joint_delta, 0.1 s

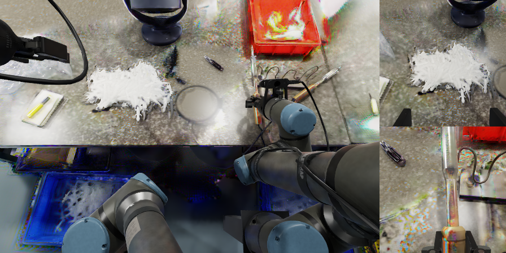R joints -67 -104 -150 22 79 14, 487 -249 61, 65 5 -75, 8 -100 0, 28. L joints -45 -55 -109 -86 71 42, 379 313 416, 47 -2 -88, -1 -100 2, 87. Camera 84 -3 769, 37 2 -93, 2 -100 -1

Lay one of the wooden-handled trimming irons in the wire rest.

R385501494512530467472
